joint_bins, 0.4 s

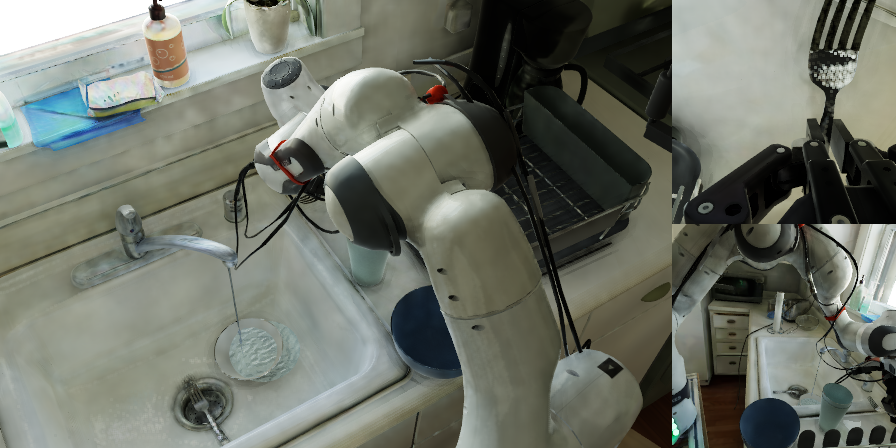R joints -10 37 -17 -98 -14 143 76, 626 -348 64, 1 -35 -94, 100 6 -1, 13. Camera -56 425 1071, 44 -51 -74, -76 -65 0

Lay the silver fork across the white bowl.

144 107 124 102 119 129 144 0
